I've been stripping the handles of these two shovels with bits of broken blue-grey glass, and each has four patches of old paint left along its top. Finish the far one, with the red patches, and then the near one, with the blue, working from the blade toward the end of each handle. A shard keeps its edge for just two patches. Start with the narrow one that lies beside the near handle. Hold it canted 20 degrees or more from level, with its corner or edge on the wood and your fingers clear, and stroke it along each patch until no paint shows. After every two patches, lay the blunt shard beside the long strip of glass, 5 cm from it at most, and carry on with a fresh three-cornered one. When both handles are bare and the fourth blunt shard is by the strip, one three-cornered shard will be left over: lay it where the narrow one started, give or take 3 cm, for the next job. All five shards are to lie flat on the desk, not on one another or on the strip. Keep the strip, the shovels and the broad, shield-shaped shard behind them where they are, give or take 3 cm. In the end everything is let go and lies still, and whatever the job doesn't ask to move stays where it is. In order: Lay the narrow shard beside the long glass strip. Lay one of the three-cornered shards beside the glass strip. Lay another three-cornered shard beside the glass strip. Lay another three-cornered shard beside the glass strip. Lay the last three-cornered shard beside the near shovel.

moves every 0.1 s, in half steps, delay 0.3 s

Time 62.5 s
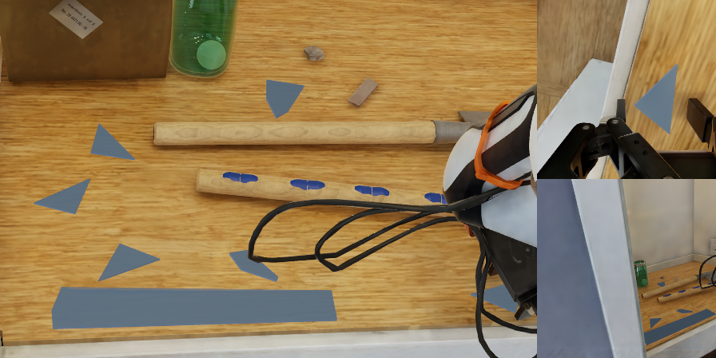C550 R603720389502600501465500594059e568574311

R498502499497502507500
R494500499497502507500
R493500497497502505500
R491500498
R493500497
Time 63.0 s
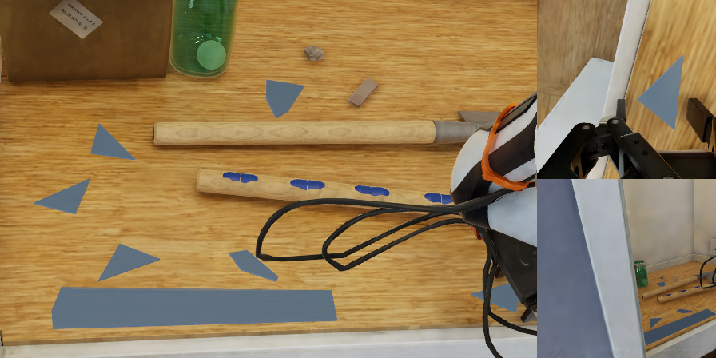C550 R605722389502600501465500594059e569575312

R496500499
hold
hold
hold
hold
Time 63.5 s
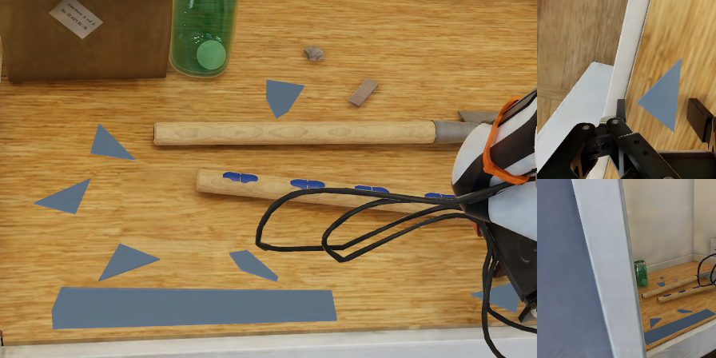C550 R604721389500600500466500594059e569575312

R498506500
R499510502
R497514505
R497516507
R497516507
R499516506
R499516506
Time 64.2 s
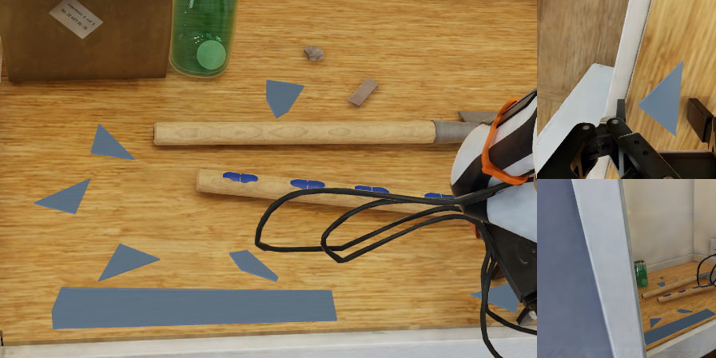C550 R604723389500600499466501594059e569576313

R500500500500500500500
hold
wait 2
R500500500500500500460
R500500500500500500460
R500502498500500500460
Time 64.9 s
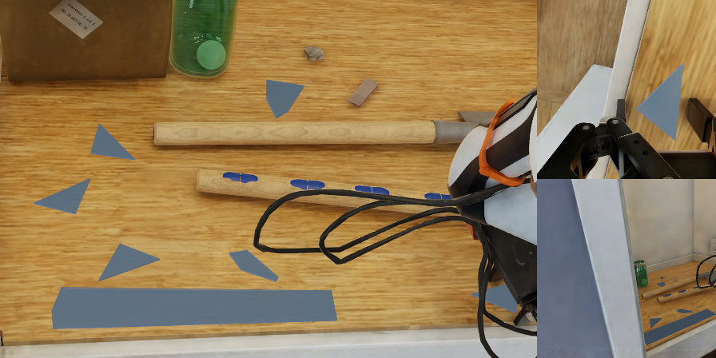C550 R603724389499600499466501594059e569577314

R500504492498500500460
R499506488498500500462
R499506488498500500463
R499506488498500500463
R499506488
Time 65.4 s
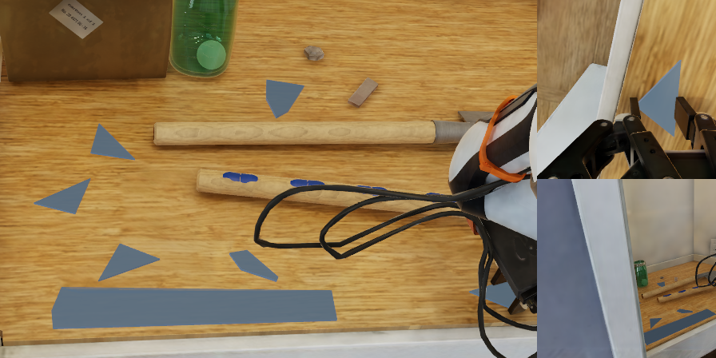C550 R603723390499600500466500594037e569577314

R499506488
R499506488
R499506488
R499490488
R499474488
R499446504500490492490
R499416521502480483490
R497404540505470470490
R491404551506464464490
R488418556505462462490
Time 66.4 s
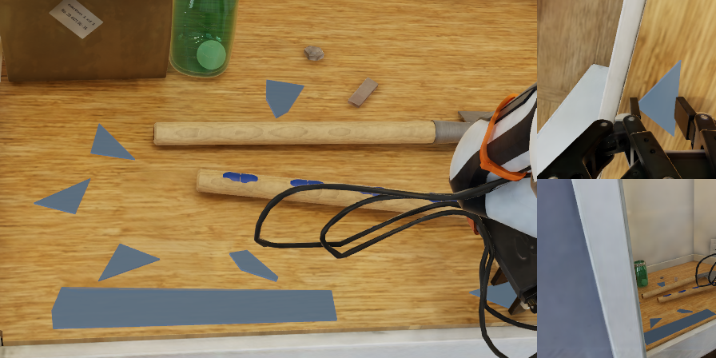C550 R603722390500600499464501593037e568576313

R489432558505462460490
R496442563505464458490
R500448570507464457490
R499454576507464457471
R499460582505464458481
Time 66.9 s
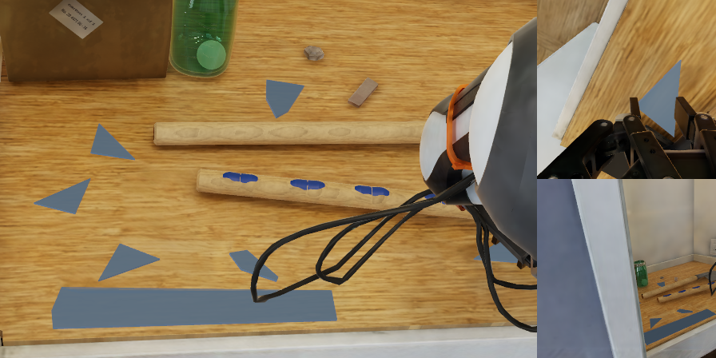C550 R602710399520598502443510581033e559572312

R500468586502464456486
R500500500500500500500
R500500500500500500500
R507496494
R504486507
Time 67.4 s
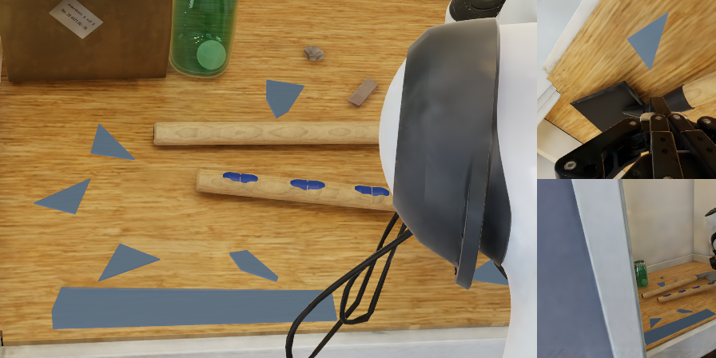C550 R601703407540591507430526567000e550573313

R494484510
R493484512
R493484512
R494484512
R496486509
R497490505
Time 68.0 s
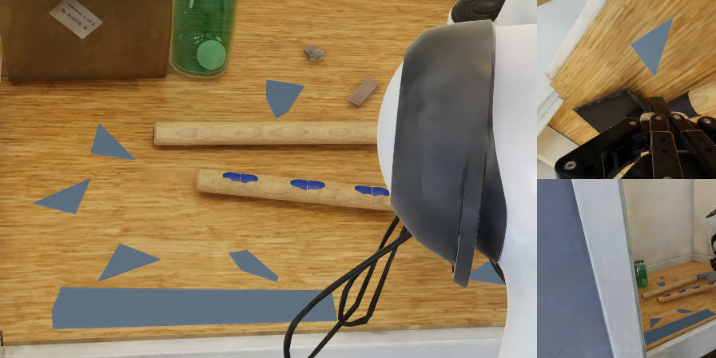C550 R602705406540592505431527567000e550574314

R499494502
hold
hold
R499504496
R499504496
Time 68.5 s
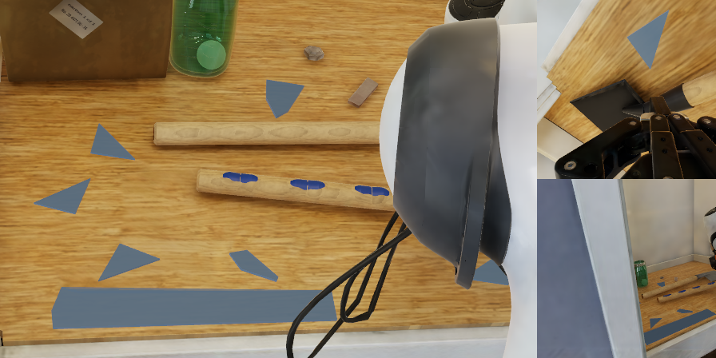C550 R601703408540591506430526566000e550573313

R499518488501506514540
R500532482502512526540
R500542475502518536540
R502546475502518543540
R501546477502516543538
R497544480501514539529
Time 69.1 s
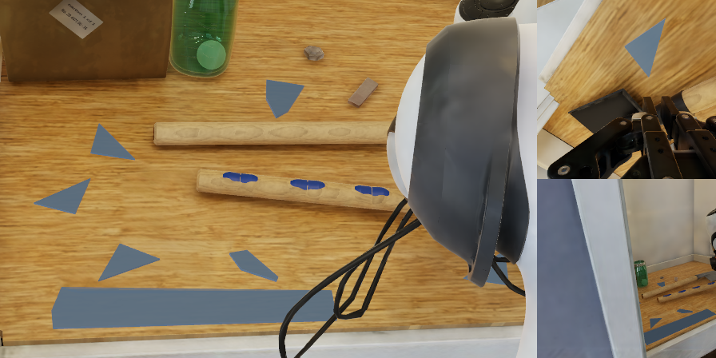C550 R601706406535594505431522569017e553573313

R496540484501510531519
R493540489500508525510
R492540492498506519500
R490540494498506517500
R493538496497504515500
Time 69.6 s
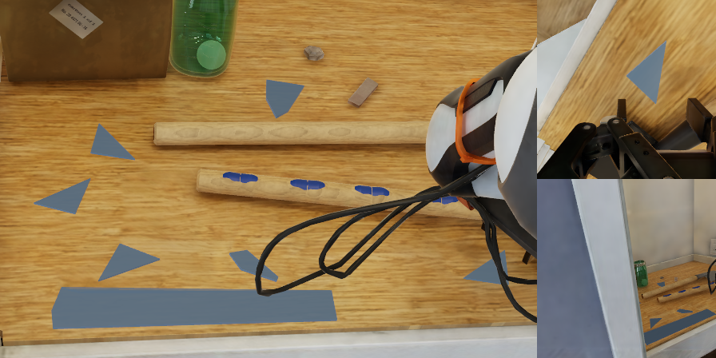C550 R602712401513599503436506576059e564574313

R496536499497504513500
R498534500497504513500
R500530502497504513500
R501526504498502509500
R501522506497502507500
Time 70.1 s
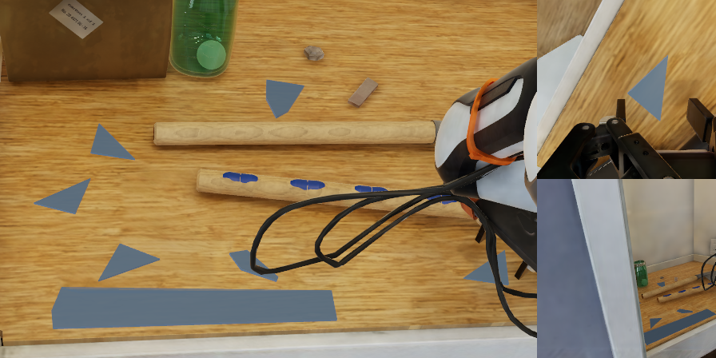C550 R601716399505600503438501579060e568575313

R499518506497500505500
R498516509
R499516506
R499516506
R501514504
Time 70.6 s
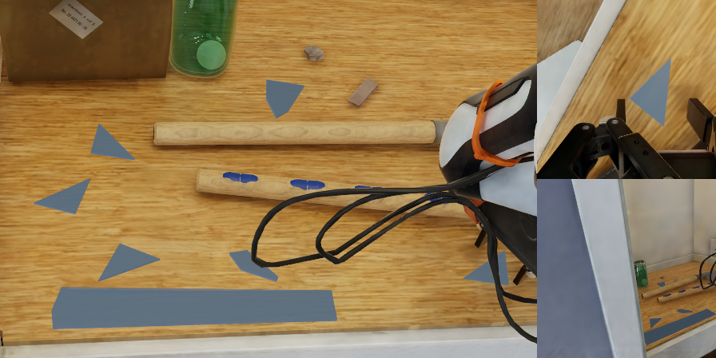C550 R601718399503600503439500579060e569576313

R503512503
R502506501
hold
hold
R501496498
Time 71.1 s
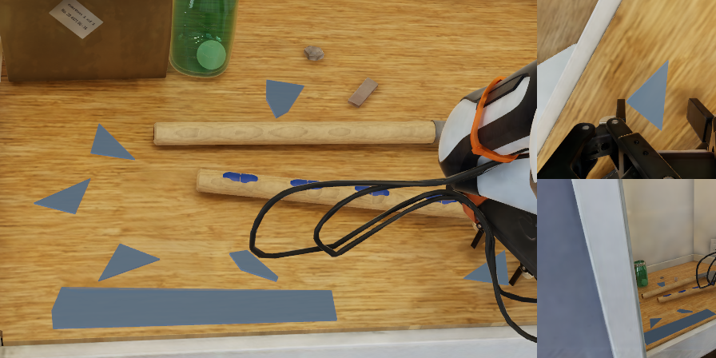C550 R600720400501600502439499579060e570578315

R501496498
R501496498
R501496498
R500496498
R498496499
R498496499
R498496499
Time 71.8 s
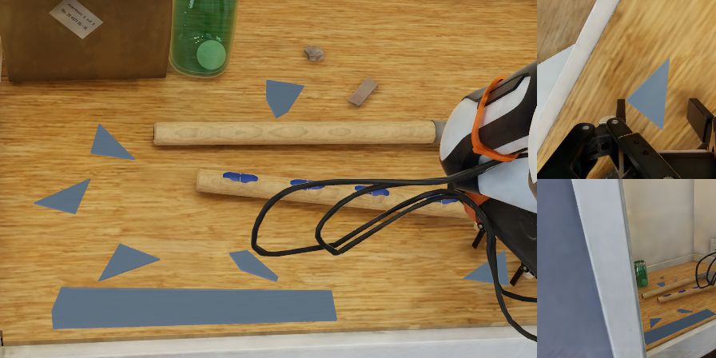C550 R601720400501600501439499579060e570579315

R498496499
R500496498
R500498498
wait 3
R499504496
R500510498
R500514498
R500520498
R500522498
R500526500
R500528502
R501530504
R501530506
R502530508
R502530510
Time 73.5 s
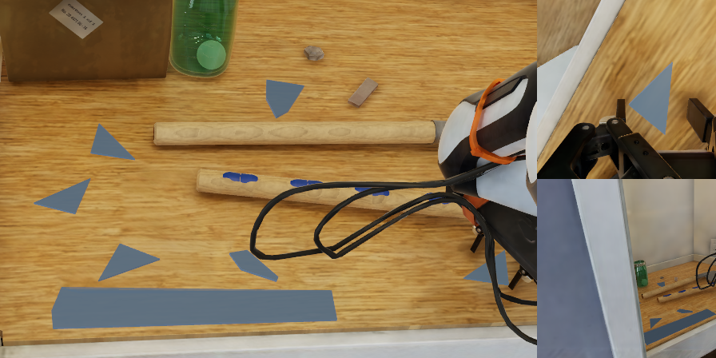C550 R601721399501600500439500579060e570579315

R503530512
R504530516
R504530518506500499500
R506532517506500499500
R506536517506500499500
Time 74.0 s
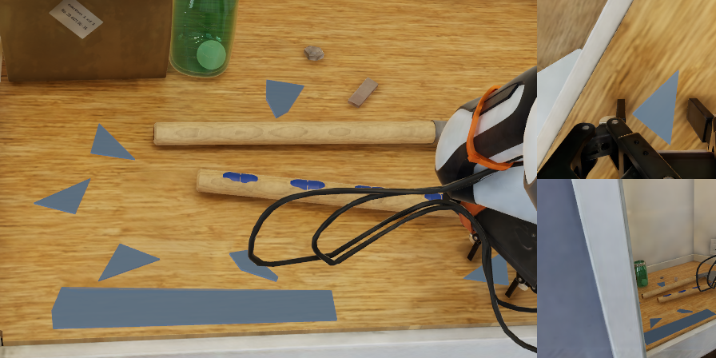C550 R600724398500600499439501579060e570580316

R500500500500500500500
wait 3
R500500500500500500460
R500500500500500500460
R500502500500500500460
R501504498500500500460
R501508498500500500462
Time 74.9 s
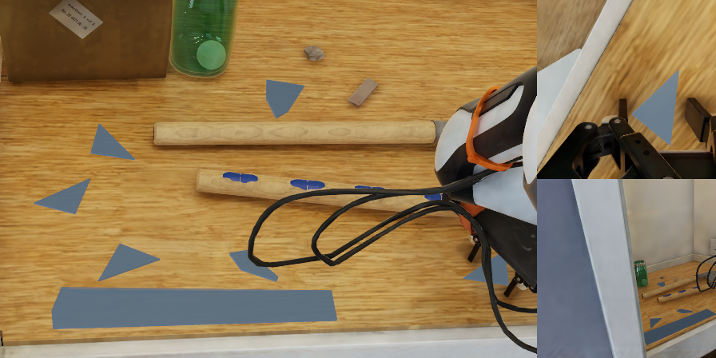C550 R600724398500600499439501579052e570580316

R501508498500500500463
R500508498500500500463
R500508498
R500508498
R500508498
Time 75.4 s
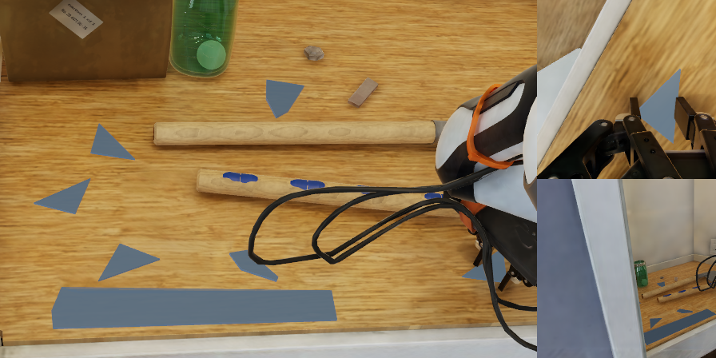C550 R600723398500600499439501579037e569579316

R500508498
R500492498
R500474498
R501450512502492489490
R500426527505484478490
R499414541507476468490
R495414548509474461490
R494424553508476457490
R494434553510476457490
R497444556508476455490
R501448557508476455490
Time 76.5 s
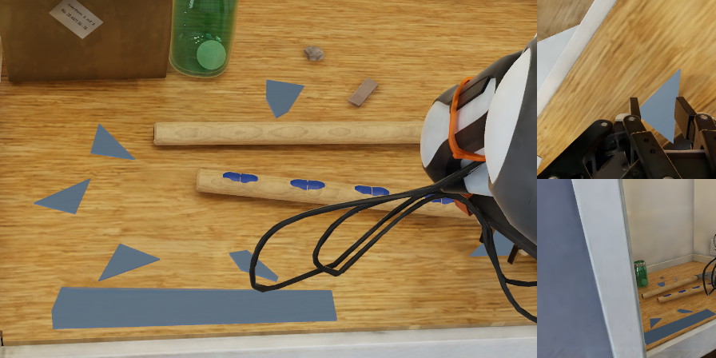C550 R601714403515599502430509570037e562577315

R502452561508476455490
R503458567506476455490
R505466573506476454490
R504474577504476454490
R505490575502478456490
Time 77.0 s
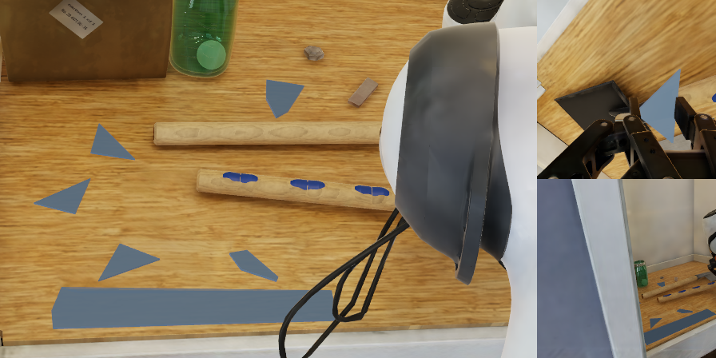C550 R600705410540591507424529558037e550576316

R504502569501482461490
R507506556503488469490
R505508540503494479490
R504508528505498486490
R503506520504500491490
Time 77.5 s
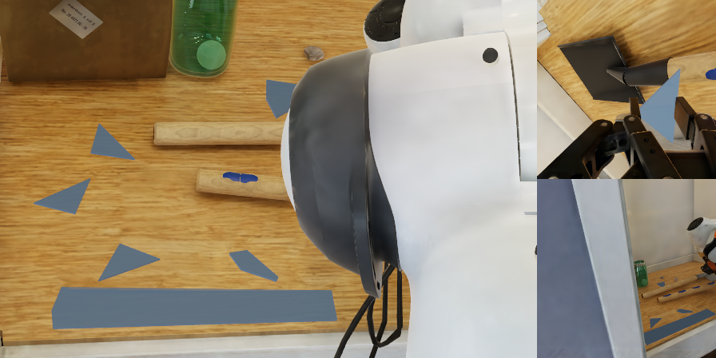C550 R599703419559579514425548546037e539581319

R502502518504500493490
R498504517505500495490
R496504517507500494490
R493506516507500494490
R494502518507500496490
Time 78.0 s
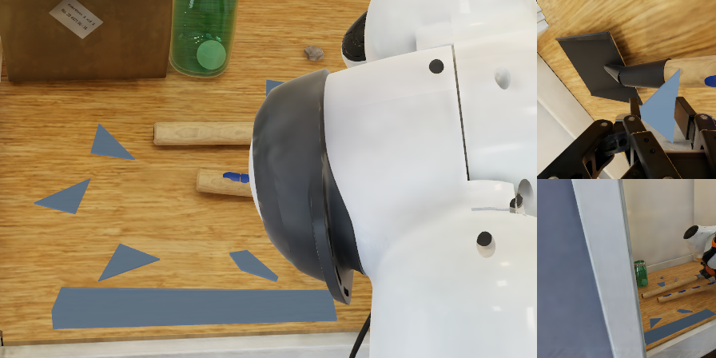C550 R600707420563576514427552544037e536585321

R494498520505498497490
R496496519505498497490
R496496519505498497490
R496496519505498497490
R496496519505498497490
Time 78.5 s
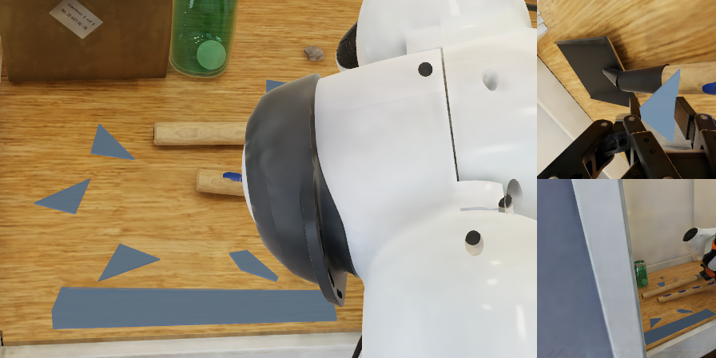C550 R600708420564576514428553544037e535586322

R496496519506500499490
R496498517
R497498513
R498500509
R497502507
R497502507
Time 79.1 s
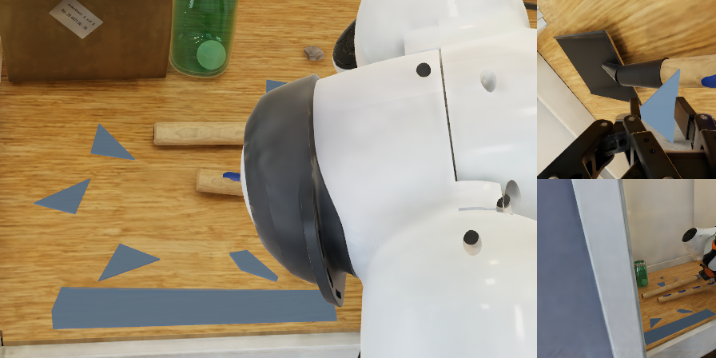C550 R599708421565575516428553545037e535586322

R497502507
R487504507
R475506508
R457508508
R441508510
R426510507
R422512502
R441512495
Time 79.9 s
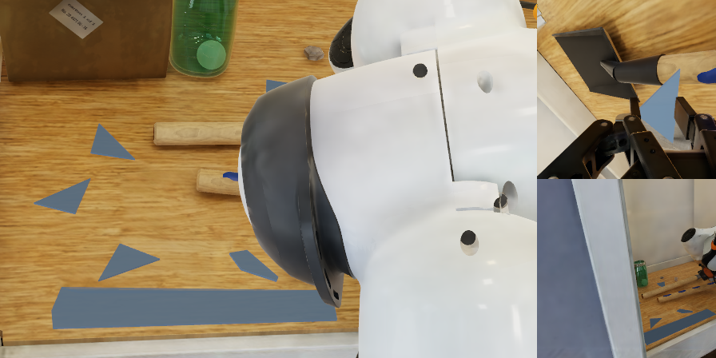C550 R598707422565574516428553545037e534587322

R453512491
R462512486
R464512486497504503490
R468512485497504503490
R469512483495504503490
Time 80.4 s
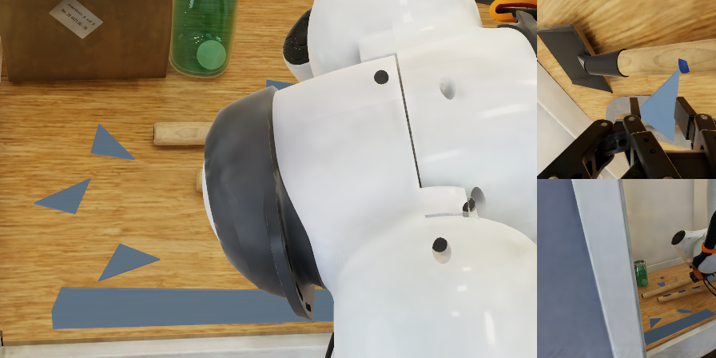C550 R587707425565573519428553545037e530587321

R471512482494504501490
R471512482495504503490
R471512482495504503490
R471512480495506503490
R477512481495506503490
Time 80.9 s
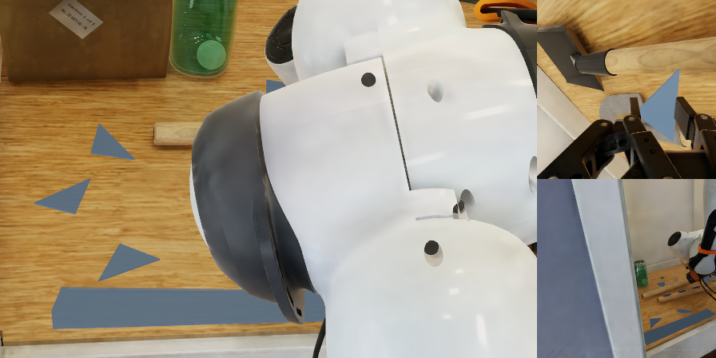C550 R583707426565573520428553545037e529588321

R483512479495506503490
R489510480495506503490
R491510479495506503490
R491510479495506503490
R491510479495506503490
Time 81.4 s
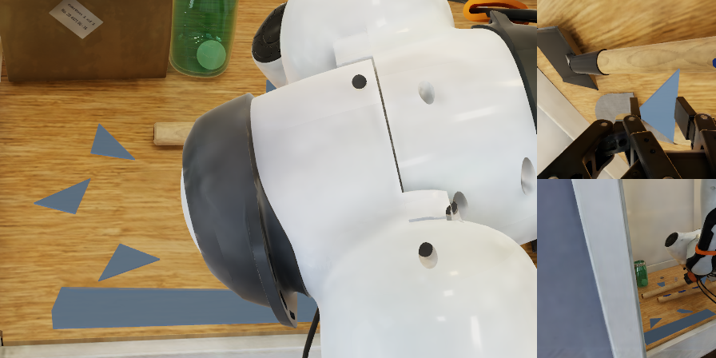C550 R580708426565573520428553545037e528588321

R491510479495504503490
R492510481495502503490
R494510483
R494510483
R482512484
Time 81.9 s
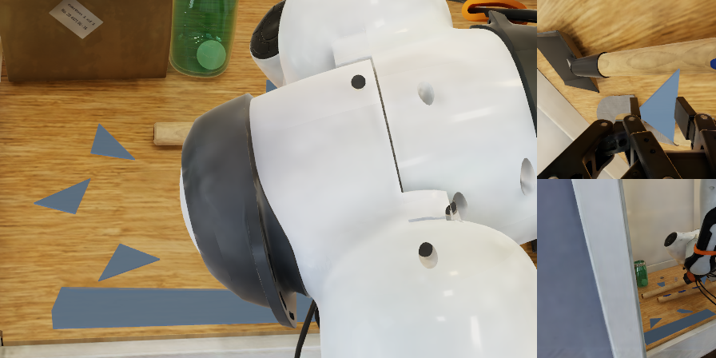C550 R580708425565573518428552546037e528588321

R470512484
R450512487
R434514489
R422514493
R421510498
R445504503
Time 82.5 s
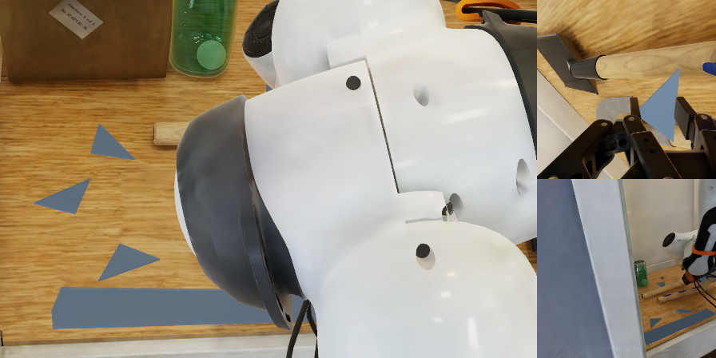C550 R577708425566573517429553546037e527588321

R458500506
R469498507
R473498508
R478496509
R479496509
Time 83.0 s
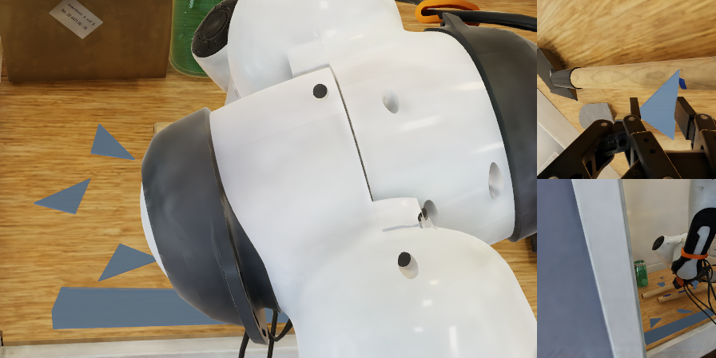C550 R565710423565575516428553544037e523588319

R482496510
R482496510
R484496510
R482496510
R488496509
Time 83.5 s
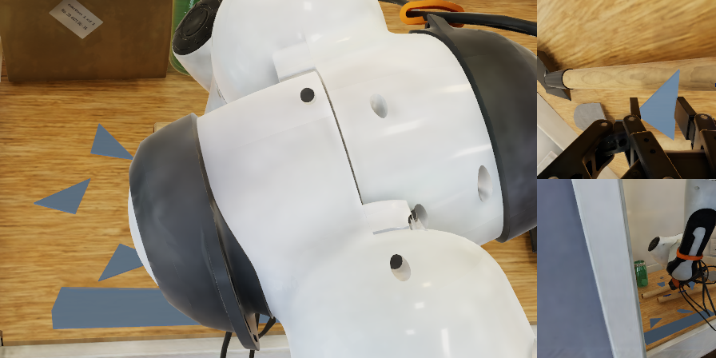C550 R560710423564575516428553544037e521589319

R492496508
R498496509
R500496508
R502496508
R502496508
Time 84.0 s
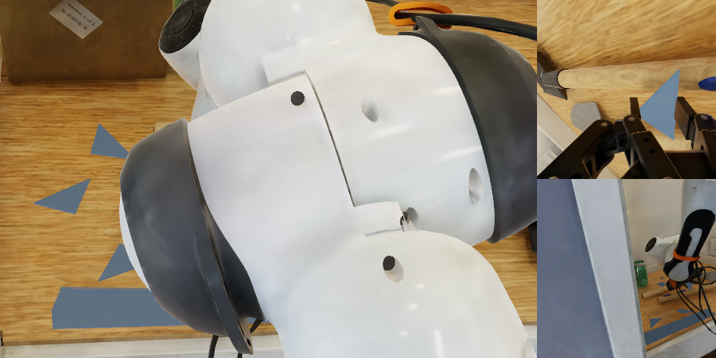C550 R557710424564575516428553544037e520589319

R502496508
R501496506
R503498503
R504498501
R504498499
R504498499
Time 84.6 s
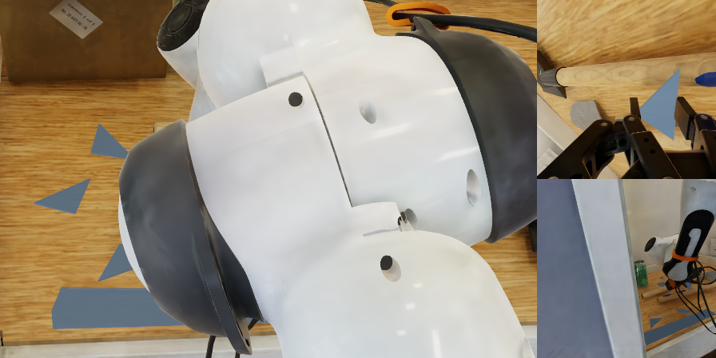C550 R557710425564575516428552545037e520589319

R504498499
R504498499
R504498499
R504500499
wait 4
R500486500
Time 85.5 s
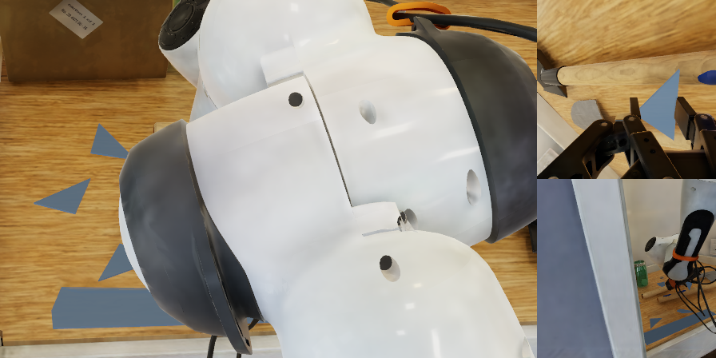C550 R557710425565574516428553545037e521589319

R498474500
R494466493491488504490
R490458484479478509490
R487464472470466513490
R485474462463460517490
R481484455462458521490
R479492454462456523490
R475496454465454525490
R475498454467452524490
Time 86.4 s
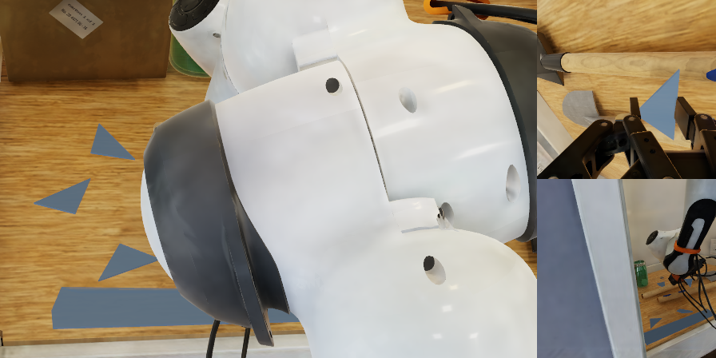C550 R557706424561578516422555528037e524585318

R474498457469450524490
R475498456471450523490
R475498456473448525490
R475498456473448525490
R475498456475448524490
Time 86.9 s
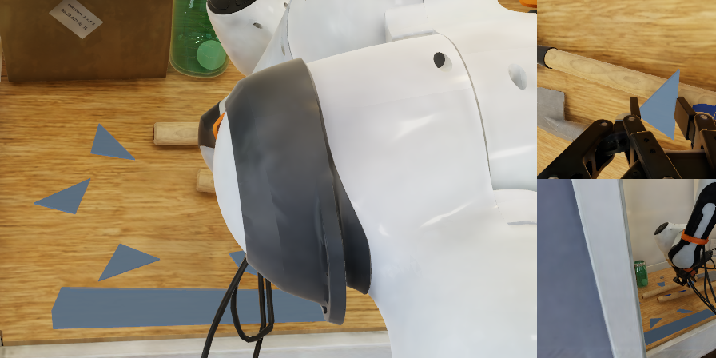C550 R555707418548587512413549494037e533579316

R476498458477448524490
R476498458481446525490
R476500460481446525490
R476500460483446524490
R478500460485446524490
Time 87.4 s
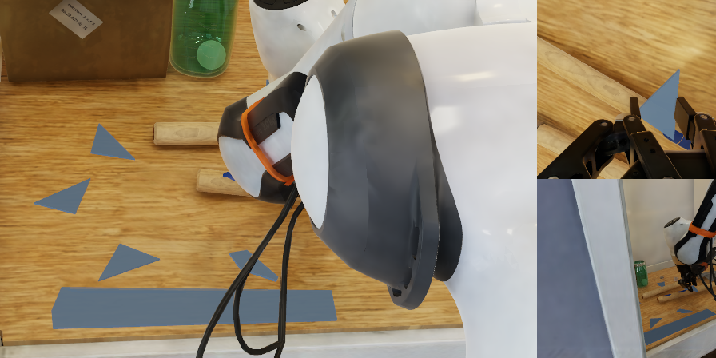C550 R552709413535593509413535465037e540576315

R477500462489444523490
R479500462489444523490
R479502462491444525490
R479502462493444524490
R479504464496444526490
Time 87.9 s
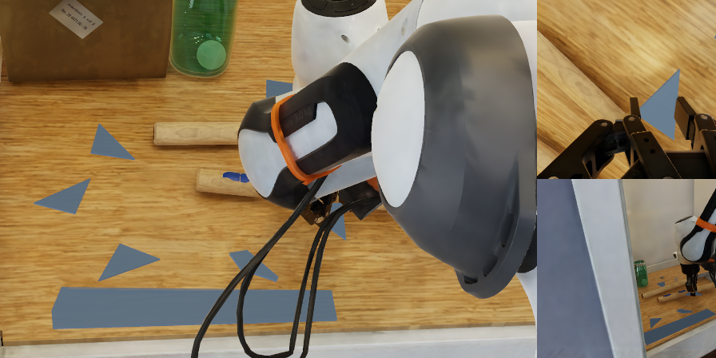C550 R549713407518598505428517433037e550574314

R479506464498446525490
R481512470499452521490
R484514477502460518490
R484518483502468516490
R483518488503474514490
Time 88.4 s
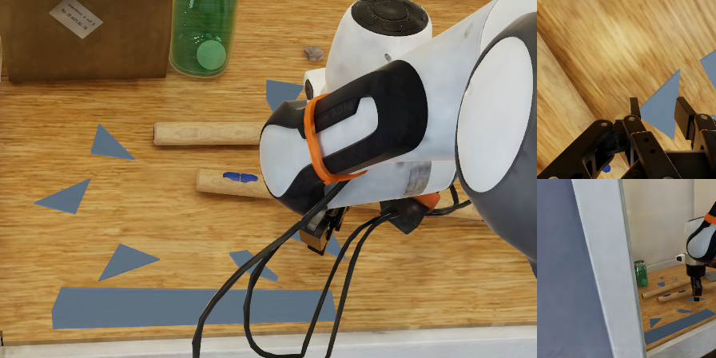C550 R547716401502600502451503413037e559574313

R484512493503480512490
R487512497504486507490
R488510501503490505490
R490512502505492505490
R491510504505494503490
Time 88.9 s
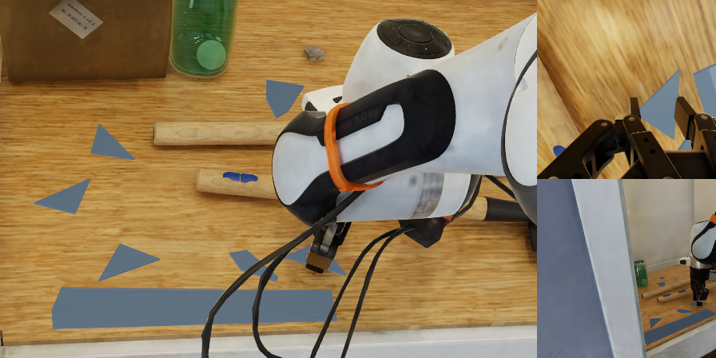C550 R546720398495600500466499406037e564575314

R493504504505494503490
R495500505505496503490
R496496507504496501490
R496494507504496501490
R497494507504496501490
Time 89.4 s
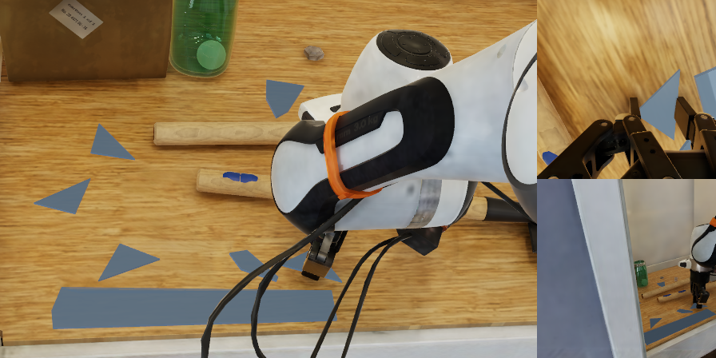C550 R545723397493600500468498405037e565577315

R497496505504496501490
R496496501
hold
R499498496
R499498496
